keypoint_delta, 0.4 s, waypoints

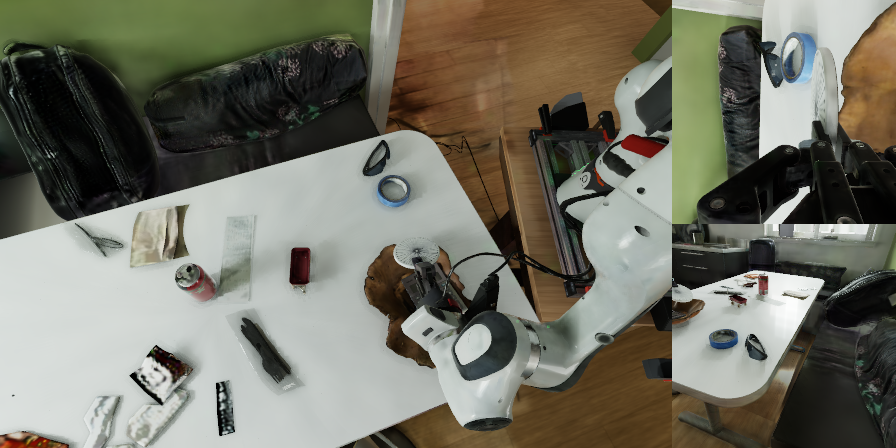R 183 737 276, -11 44 89, 18 89 -42, 9. Camera 878, 0 89 45, 100 0 0

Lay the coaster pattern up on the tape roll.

R530489584464519484464502491
